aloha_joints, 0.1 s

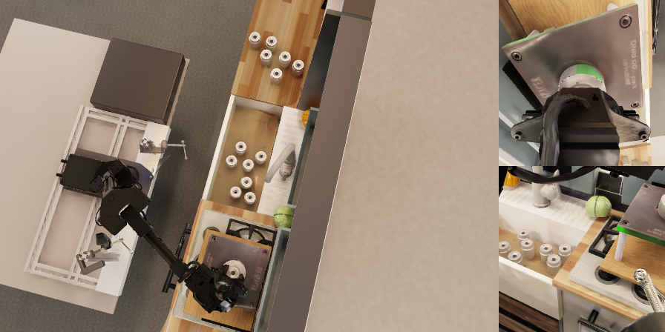R joints -32 28 -25 19 93 77, 366 -157 171, 10 32 -94, -95 31 0, 30. Camera 399 -114 1241, -5 20 -98, 97 24 0
[-0.551, 0.493, -0.442, 0.335, 1.629, 1.344, 0.60]

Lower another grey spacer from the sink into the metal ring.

[-0.546, 0.512, -0.462, 0.330, 1.654, 1.351, 0.00]
